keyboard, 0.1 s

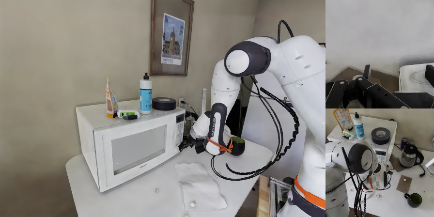R 174 503 787, -22 87 44, -86 4 -52, 89. Camera 544, 1 28 96, 100 -4 0

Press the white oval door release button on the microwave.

> a3 w4
